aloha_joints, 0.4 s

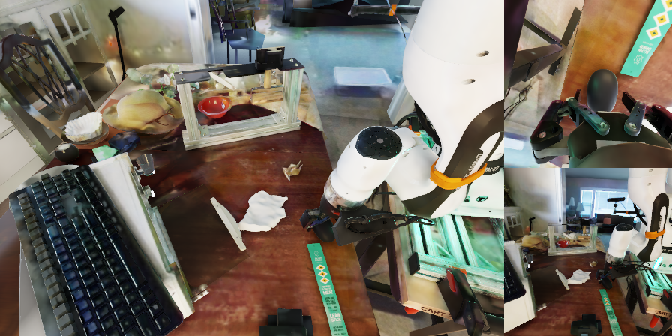R joints 57 33 -17 -164 4 195 94, 262 133 16, 9 -15 -99, 83 56 -1, 86. Camera 335 553 610, 21 -68 -70, -95 -30 0
[0.999, 0.583, -0.304, -2.870, 0.066, 3.407, 1.646, 0.97]

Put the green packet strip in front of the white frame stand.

[1.015, 0.559, -0.318, -2.882, 0.071, 3.393, 1.638, 0.98]
